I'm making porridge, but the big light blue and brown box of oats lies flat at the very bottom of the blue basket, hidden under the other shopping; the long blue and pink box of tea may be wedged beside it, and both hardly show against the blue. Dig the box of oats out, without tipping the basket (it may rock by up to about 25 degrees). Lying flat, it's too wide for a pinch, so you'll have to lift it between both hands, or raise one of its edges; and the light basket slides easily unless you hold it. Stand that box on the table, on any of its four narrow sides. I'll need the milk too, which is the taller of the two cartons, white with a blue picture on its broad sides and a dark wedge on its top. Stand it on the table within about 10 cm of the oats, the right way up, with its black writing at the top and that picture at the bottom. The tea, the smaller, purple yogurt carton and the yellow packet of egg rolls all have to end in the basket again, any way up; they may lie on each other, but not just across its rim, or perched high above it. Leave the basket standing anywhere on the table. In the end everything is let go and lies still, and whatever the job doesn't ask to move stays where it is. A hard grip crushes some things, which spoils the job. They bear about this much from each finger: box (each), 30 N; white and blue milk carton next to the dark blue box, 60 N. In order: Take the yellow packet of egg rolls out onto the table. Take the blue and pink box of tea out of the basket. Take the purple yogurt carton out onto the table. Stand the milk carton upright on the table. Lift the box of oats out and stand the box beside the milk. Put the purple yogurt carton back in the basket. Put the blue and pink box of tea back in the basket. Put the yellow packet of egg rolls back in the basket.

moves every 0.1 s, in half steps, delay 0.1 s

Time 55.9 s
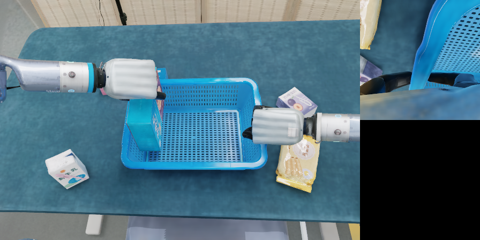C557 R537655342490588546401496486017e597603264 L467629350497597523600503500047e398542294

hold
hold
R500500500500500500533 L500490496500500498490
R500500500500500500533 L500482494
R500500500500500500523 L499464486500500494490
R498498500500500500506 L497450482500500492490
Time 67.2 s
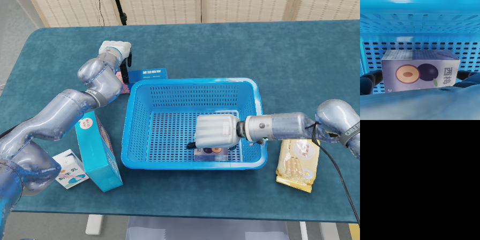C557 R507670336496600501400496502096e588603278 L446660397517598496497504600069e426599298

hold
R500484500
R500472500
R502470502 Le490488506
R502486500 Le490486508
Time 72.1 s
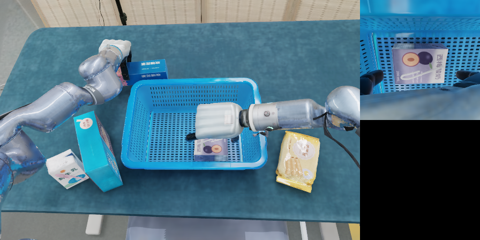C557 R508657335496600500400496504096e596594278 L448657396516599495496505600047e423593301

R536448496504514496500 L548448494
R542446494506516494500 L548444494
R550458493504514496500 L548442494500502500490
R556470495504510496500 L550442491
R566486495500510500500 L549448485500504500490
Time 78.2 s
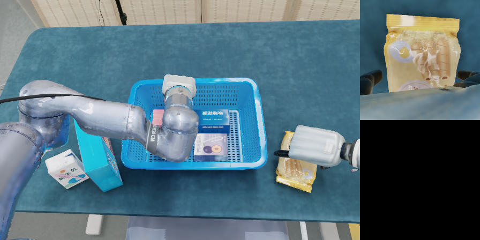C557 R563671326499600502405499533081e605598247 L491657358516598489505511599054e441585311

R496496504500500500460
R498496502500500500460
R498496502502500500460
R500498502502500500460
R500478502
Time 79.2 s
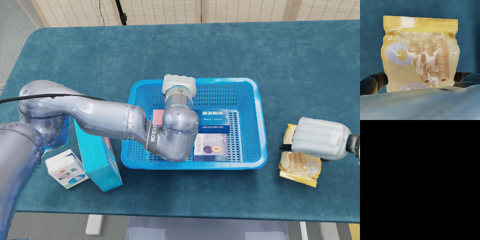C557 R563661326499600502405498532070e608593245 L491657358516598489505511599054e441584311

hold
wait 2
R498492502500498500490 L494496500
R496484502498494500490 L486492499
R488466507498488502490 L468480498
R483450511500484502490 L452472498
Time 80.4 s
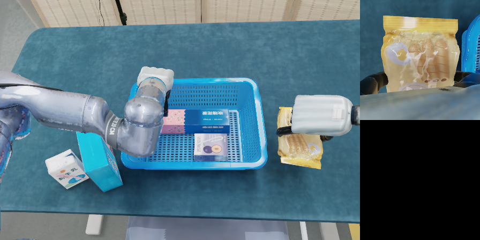C557 R555643330496600500401497513070e612584258 L475646357515598490505510599054e425577310

R447472523500490500490 L435476519500500500519
R439484525502492498490 L435480527500500500526
R435490527502494498490 L435480529500498500519
R431492528 L437482529500498498524
R431492528504496498490 L437482529500498500518
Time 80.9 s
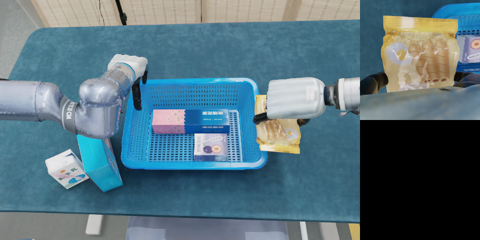C557 R541639336497600499400497508070e609581269 L460641363516598489506510599091e411569306

R433498525 L441486527500498500511
R433500525502496498490 L445486527500498500505
R433506525 L451490524e473468481
R431510528 L455490524
R433514527500498498490 L461494518
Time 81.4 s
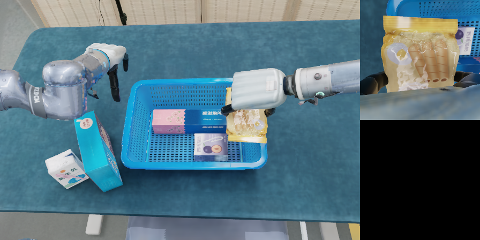C557 R524639342498600500400498506070e603582279 L448637369516598489506510599099e403562301

R433514525 L463496516
R435516525 L467494516
R435518523500496500490 L469492516
R447528519 L473494513
R457534514 L475496511
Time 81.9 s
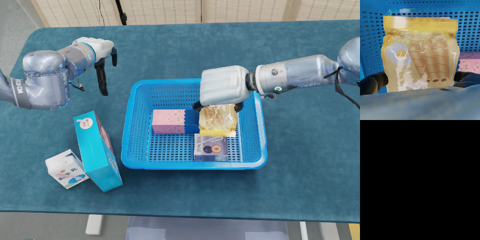C557 R509644349499600500400499504070e593585289 L441636373516598489506510599099e399558298

R476550507 L479496511
R486556505 L479496511
R494550500 L481496511
R496540496 L482496509
R498522498 L484496507
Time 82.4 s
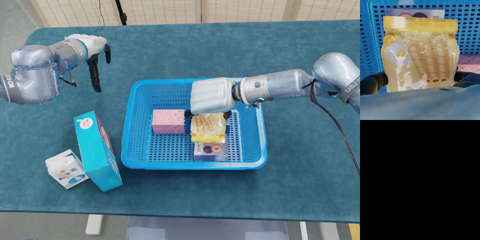C557 R506656350499600500400499504070e586591290 L437635375516598489505510599099e398557297

R500512498 L484496507
R498502500500500500535 L484498507
R498500498500500500535 L486498507
R500500500500500500526 L492498504
R500502500500500500506 L494498502
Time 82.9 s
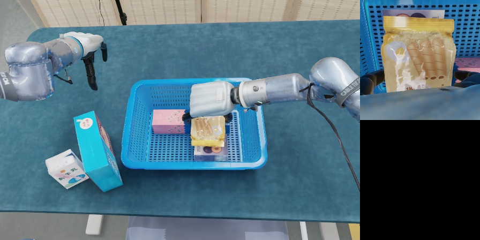C557 R505657350499600500400499504094e586592290 L435635376516598489505510599099e397556296

R500484500 L496500502
R500466498 L496498502
R502444502 L496498502
R502432504
R500442504
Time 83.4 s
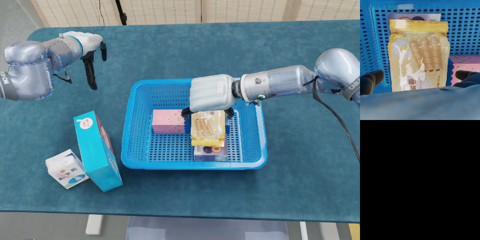C557 R505646349499600499400499504095e589587291 L435635376516598489505510599099e397556296

R500450504504498498507
R500456502502500498507
R500458504502500500505
R502468502
R500472500
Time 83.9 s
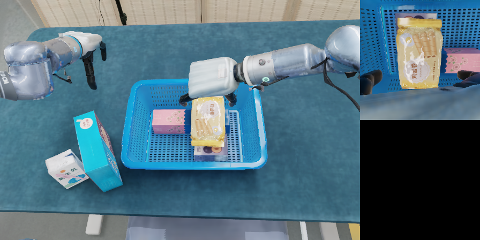C557 R506637350499600500400499505099e592580293 L435635376516598489505510599099e397556296

R500482500
R498484500
R500486498
R498484500
R500484502
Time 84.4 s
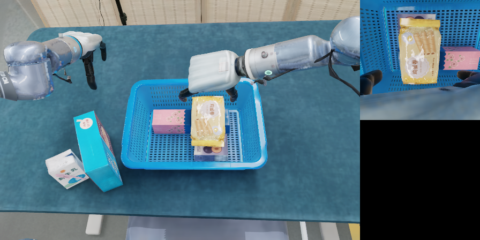C557 R506633350499600500400499505099e593577293 L435635376516598489505510599099e397556296

R498482500
R498488498
R498494498
hold
hold
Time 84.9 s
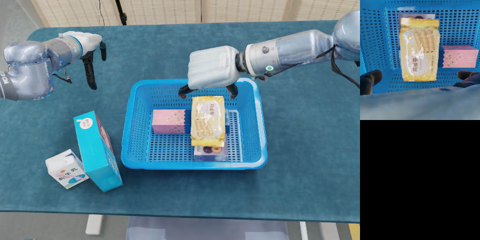C557 R506631350499600500400499504099e593576293 L435635376516598489505510599099e397556296

hold
hold
hold
hold
hold
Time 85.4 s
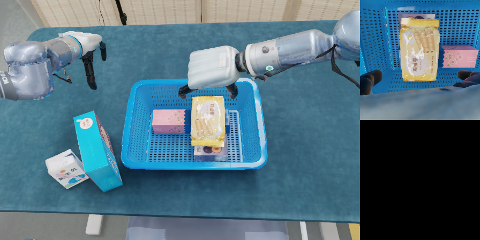C557 R506631350499600500400499504099e593576293 L435635376516598489505510599099e397556296

hold
hold
hold
hold
hold
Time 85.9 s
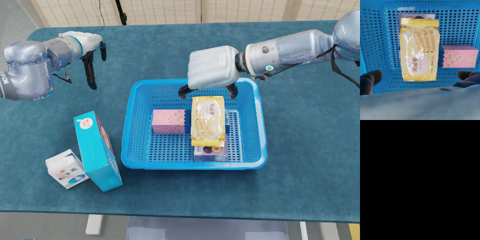C557 R506631350499600500400499504099e593576293 L435635376516598489505510599099e397556296

done
